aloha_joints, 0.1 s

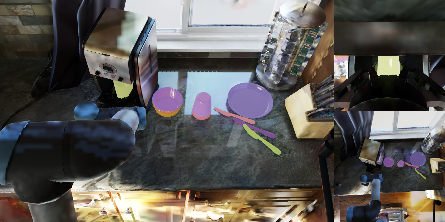R joints -177 -64 111 -42 -249 2, 671 85 82, 95 -30 -8, 30 95 0, 66. Camera -85 -101 997, 58 1 -81, 2 -100 0
[-3.083, -1.117, 1.936, -0.736, -4.346, 0.029, 0.77]

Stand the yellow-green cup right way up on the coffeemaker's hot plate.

[-3.083, -1.116, 1.936, -0.738, -4.346, 0.029, 0.37]
